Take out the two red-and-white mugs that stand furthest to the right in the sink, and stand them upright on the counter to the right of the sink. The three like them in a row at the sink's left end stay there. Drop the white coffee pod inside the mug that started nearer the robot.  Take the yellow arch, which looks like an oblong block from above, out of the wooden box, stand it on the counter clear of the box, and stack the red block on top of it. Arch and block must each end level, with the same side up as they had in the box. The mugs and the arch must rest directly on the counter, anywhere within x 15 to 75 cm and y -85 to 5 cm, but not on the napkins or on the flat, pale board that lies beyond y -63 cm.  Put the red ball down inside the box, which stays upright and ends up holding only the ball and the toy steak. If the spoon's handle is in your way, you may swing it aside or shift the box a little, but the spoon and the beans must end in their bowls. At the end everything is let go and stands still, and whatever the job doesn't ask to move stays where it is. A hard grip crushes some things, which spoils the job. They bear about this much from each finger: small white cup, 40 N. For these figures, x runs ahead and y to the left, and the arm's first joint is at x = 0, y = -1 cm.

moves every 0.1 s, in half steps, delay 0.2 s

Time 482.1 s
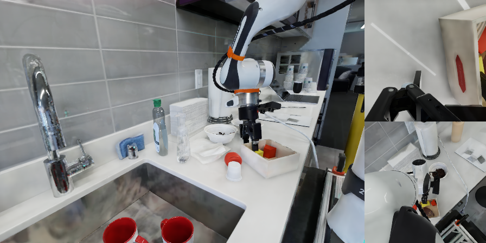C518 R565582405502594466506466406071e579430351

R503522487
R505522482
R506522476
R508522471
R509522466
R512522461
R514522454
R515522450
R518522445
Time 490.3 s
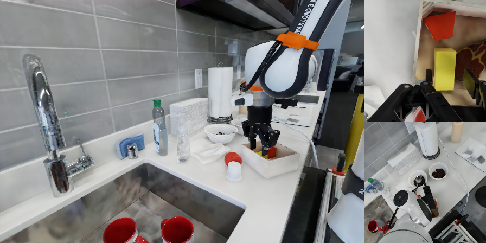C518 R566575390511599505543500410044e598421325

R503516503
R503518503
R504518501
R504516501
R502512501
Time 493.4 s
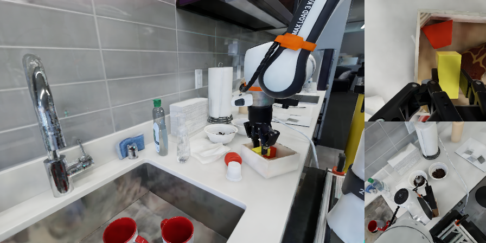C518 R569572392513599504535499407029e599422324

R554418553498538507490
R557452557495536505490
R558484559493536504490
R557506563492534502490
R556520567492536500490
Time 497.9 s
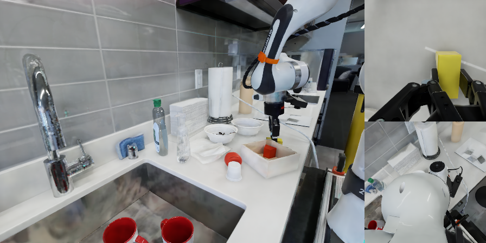C518 R597581424511599496467500406033e589428351

R499498502502502499526
R499496504502502499518
R499496504502502499510
R501496504
hold
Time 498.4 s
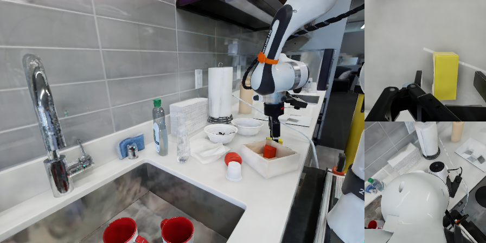C518 R597581423511599495467499406070e589428352

hold
hold
hold
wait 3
R499472498
R499444498499500502500
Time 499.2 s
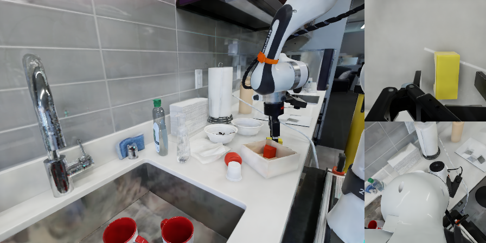C518 R597581424511599495466499406071e589428351

R484422480489506511500
R468408461479510522500
R455418444475512528500
R450438439475510530500
R453458443478508527500
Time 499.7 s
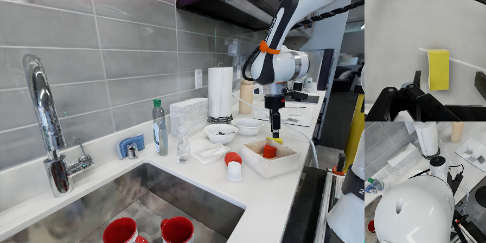C518 R596573421508599489463493408071e592426345

R459474449482506524500
R469484465486502518500
R473492470488502516500
R474496474490500515500
R475498478492500515500
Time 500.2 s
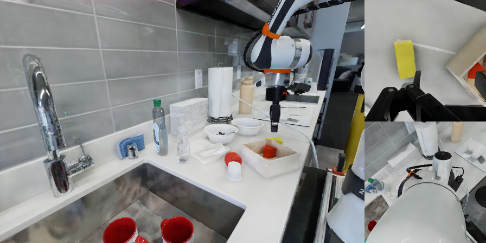C518 R589566413495597477458477412071e596423338

R476500480492500515500
R478500481491500513500
R478502481491500513500
R478502481493500512500
R482502486494500510500
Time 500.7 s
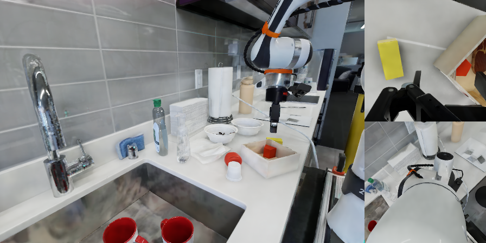C518 R587566409490595472458470414071e596423338

R485502492496500509500
R488502493498498507500
R488504495498498507500
R491504496498498507500
R491504496498498507500
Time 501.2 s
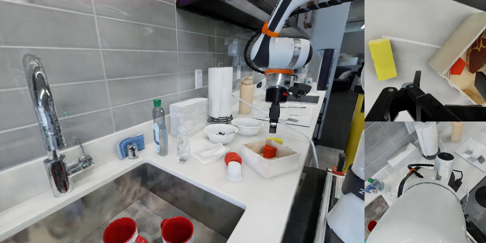C518 R585566407488595470457468416071e596423338

R493504498500498506500
R498504499
hold
hold
hold
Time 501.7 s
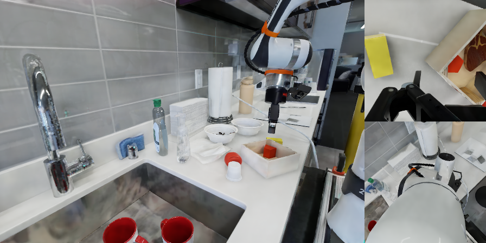C518 R584566407485594469459466415071e596423338

hold
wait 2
R502518501
R502536501
R501556502
R503570503
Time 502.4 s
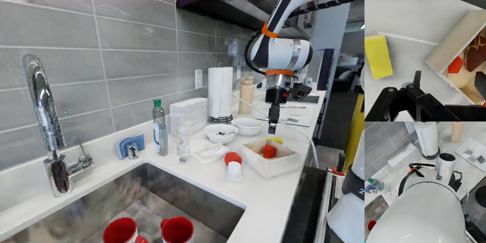C518 R584567407484594469459465416071e595424339

R503566503
R501558504
R499544504
R498532507
R500526506
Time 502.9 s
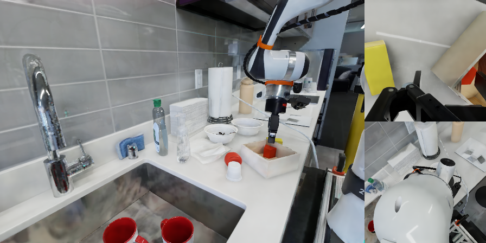C518 R584576406484593468459464416071e592426347

R501524504
R503522503
R504522501
R504520501
R504520501
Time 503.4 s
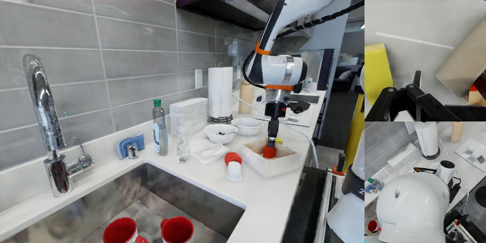C518 R584579406484593468459464416071e590427350

R504520499
R502520499
R499520498
R496520495
R492520492
R487520489
R481518485
R478518481
R475518478
R475518476
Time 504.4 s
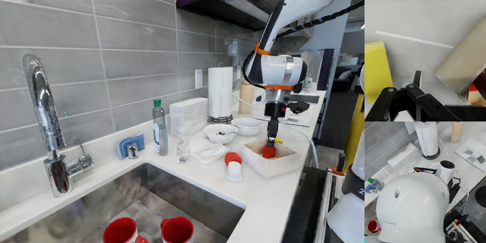C518 R583580406483593468460464416071e590427350

R473518472
R473518470500502494500
R473518470500502494500
R472518468500502494500
R478516473500502494500
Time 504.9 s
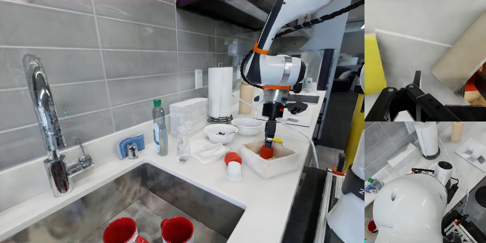C518 R581579405483593469461464415071e590427349

R481512476500504494500
R486510481500504494500
R487506485500504494500
R489504489500504494500
R489500491500504494500
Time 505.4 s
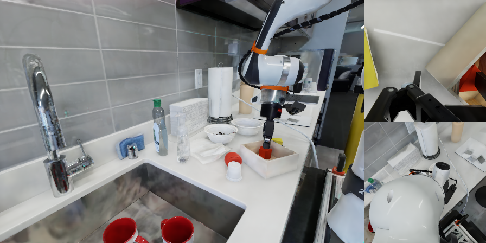C518 R579579403483593468462464415071e589427348

R490496493500502494500
R488494495500502494500
R496478501500502494500
R502464508501502496500
R514440519503502495500
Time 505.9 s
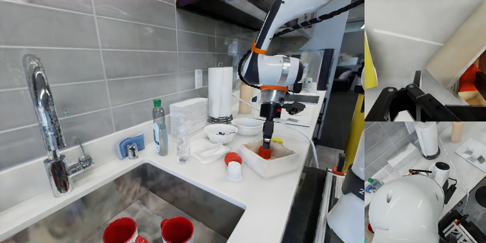C518 R578579403483593468461464415071e590427348

R521418531
R515416517507516490500
R503424497514530482500
R489444470519540478500
R478460450523544477500
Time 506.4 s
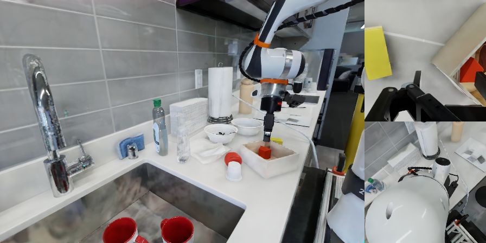C518 R581573408486595472457468415071e592425343

R477472455520534484500
R475480455521532486500
R479484462521530488500
R482488466521530488500
R488488472518522491500
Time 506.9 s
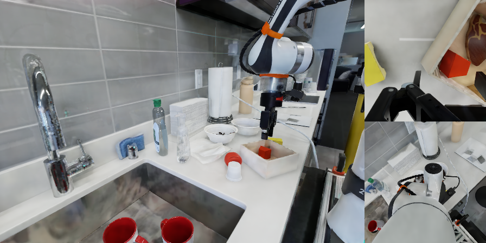C518 R578569403493598483437482424071e598422331

R492490477516520491500
R495492483517520493500
R496496485517522493500
R495498483517522493500
R495498483517522493500
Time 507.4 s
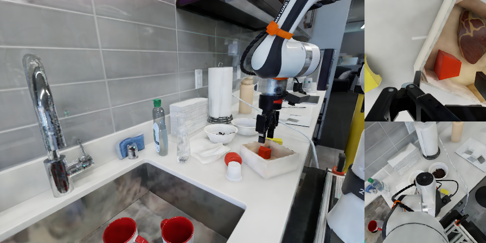C518 R576569399497600492427492432071e599421324

R496494487513516494500
R499492490510510497500
R501488496508506498500
R502488499506504498500
R502486499506504498500
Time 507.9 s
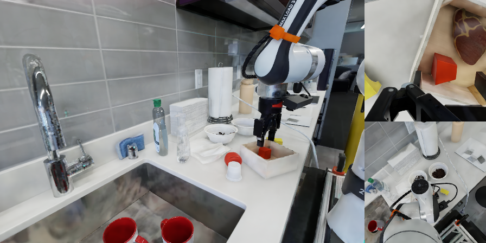C518 R575571397499600497422498438071e599421322

R502488499506504498500
R499488498
R499492496
R499494496
hold
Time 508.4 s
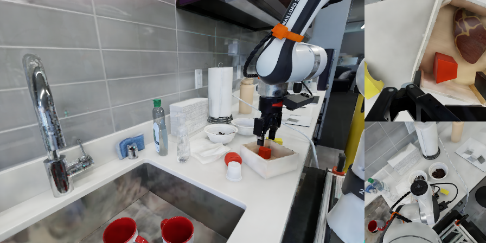C518 R575570397500600499420500439071e600421320

hold
hold
R501504502
R501504502
R501504502
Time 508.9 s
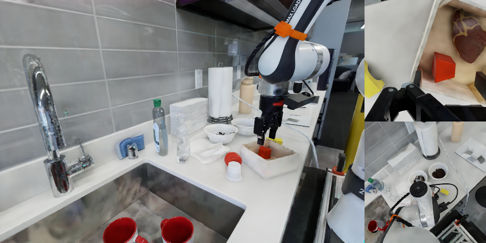C518 R575569396500600501420500440071e600421318

R501504502
R501504502
R501504502
R501504502498500501475
R501502504500500500475
R501502504500500500478
R499500504500500500487
R499500504500500500495
R499498504
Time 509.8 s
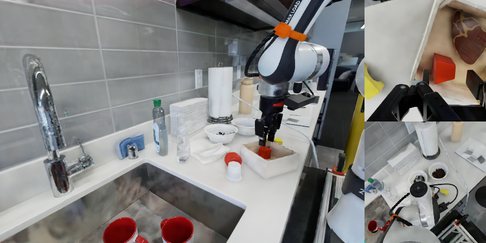C518 R575570396500600500420500440049e600421319

R499498504
hold
hold
hold
hold
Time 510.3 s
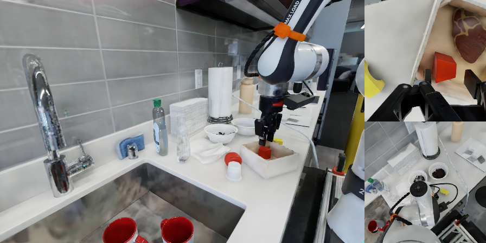C518 R575569397500600500420500440046e600421320

hold
R496504501
R492508502
R492518502
R492526502
R492532500
R492532500
R491524498
R489520499
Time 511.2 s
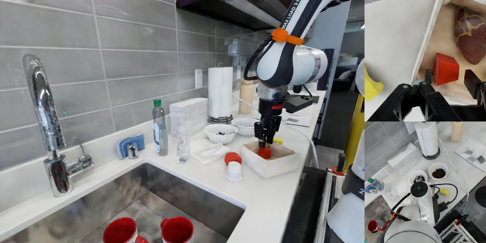C518 R575572397500600500420501440046e598421323

R490518501
R488516501
R487518499
R487520499
R489516499
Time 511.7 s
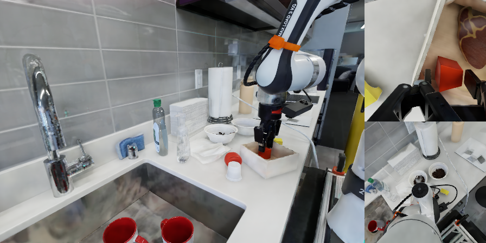C518 R575576397501600500420501440046e596422328

R489512499
R489506499
R490502501
R489500499
R489500499
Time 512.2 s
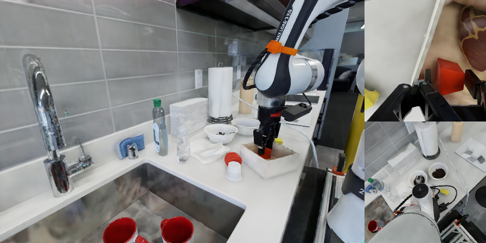C518 R575578397501600500420501440046e595422331

R491500498
hold
hold
hold
hold
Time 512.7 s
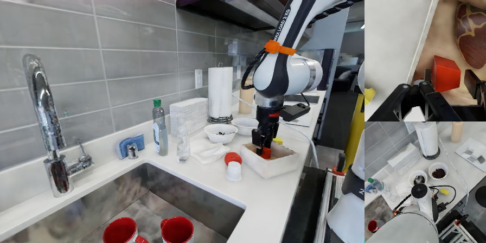C518 R573578397500600500420500440046e594422332

hold
hold
hold
R500500500500498500460
R500500500500498500460
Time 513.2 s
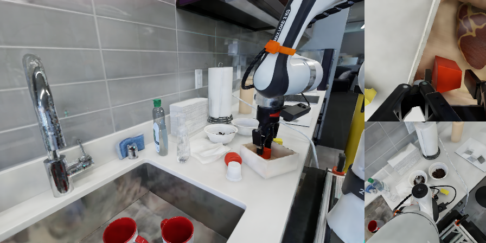C518 R574578397500600500420500440046e594422332

R500500500500500500460
R500500500500500500465
R501500498500500500469
R501500498500500500469
R501500498500500500469
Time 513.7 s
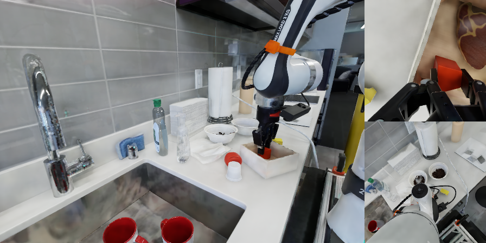C518 R574578397500600500421500439031e595422331

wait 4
R500480494
R499460490
R501416489500488500490
R501378489500478500490
R511356501500468500490
R518348514502466501490
R539380535502466499490
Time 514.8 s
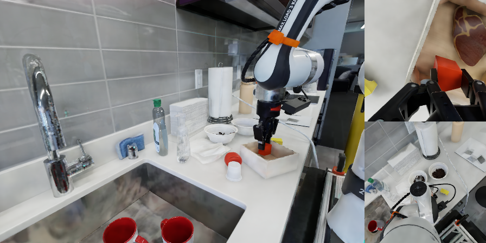C518 R573571397500600499424499435031e599421323

R556416551502466499490
R554452545501474496490
R561486554498476494490
R565506561498474492490
R572518573496472493490
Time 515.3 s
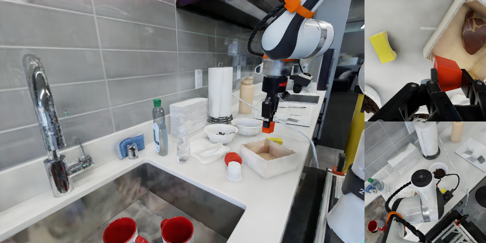C518 R578554403497600502438499421031e608423308

R559516562498478492490
R559526569498478492490
R552530568500476492490
R549532569500476494490
R543530565499480496490
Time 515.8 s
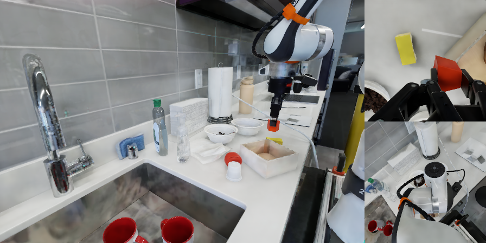C518 R588557411498600500451499413031e606422317

R529522550499486496490
R521520544499488496490
R515520537499488498490
R511518532499490498490
R511516530499492498490
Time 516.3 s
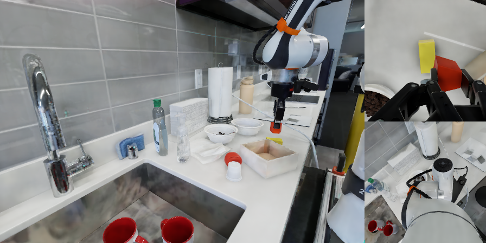C518 R594562419499600500461500408031e602422329

R510514528501492498490
R508512527502492499490
R508512527502492499490
R507512525500494500490
R506508523
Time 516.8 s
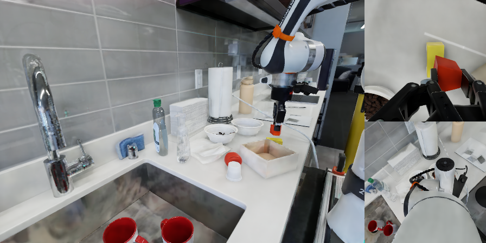C518 R596566421499600500466500406031e599423334

R503504520
R500500516
R498496515
R498496515
R499496513
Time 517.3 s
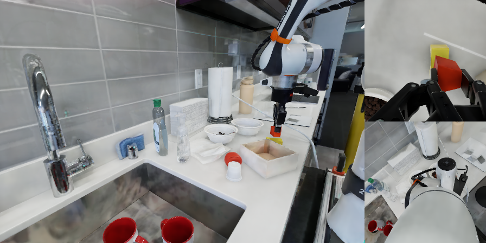C518 R597567423499600499467499405031e598423337

R500498508
hold
hold
hold
hold
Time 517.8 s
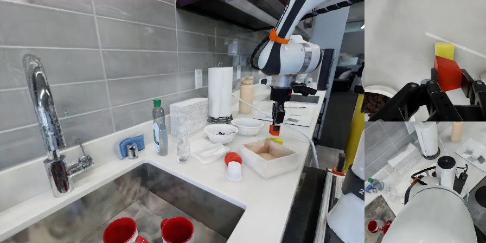C518 R597567425500600500468500405031e597423338

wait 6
R499506496500498500490
R498514494500496500490
R498516494
R499520496
R499524498
R500522500
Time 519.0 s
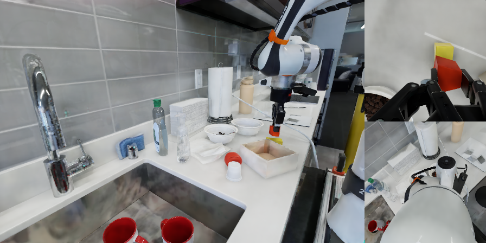C518 R597568424499600499469499405031e597424339

R501522502
R501522504
R501516504
R501512504
R501508504
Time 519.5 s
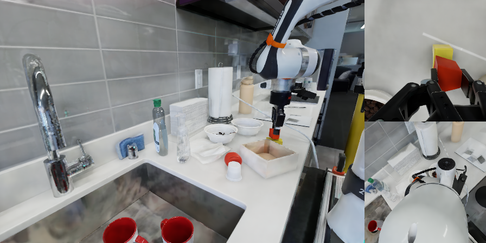C518 R597571424499600498469498405031e596424341

R499506504
R499504504
R499504502
R498504499
R497504497
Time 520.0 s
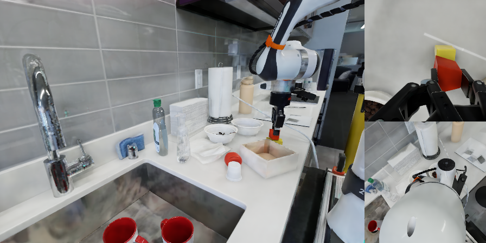C518 R597572424500600499469499405031e595424342

R497502497
hold
hold
hold
R499500498500498500535
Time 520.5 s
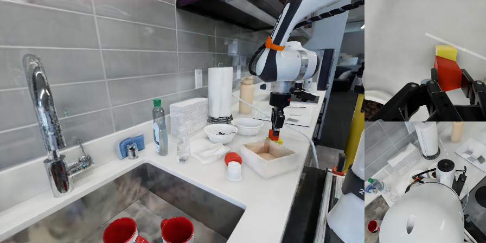C518 R597572425500600500469500405031e595425342

R501500498500498500535
R501500498500498500535
R502498499500500500528
R502498501500500500520
R502496501500500500512
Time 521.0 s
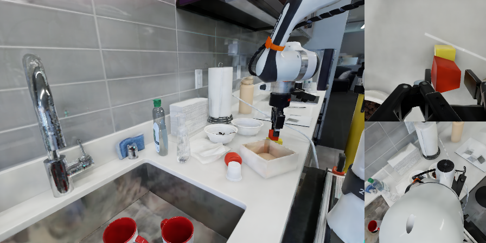C518 R597572424500600500470500405050e595425342

R502496501
R502496501
R502496501
R502496501
R502496501
R502496501
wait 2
R501474502
R500450500
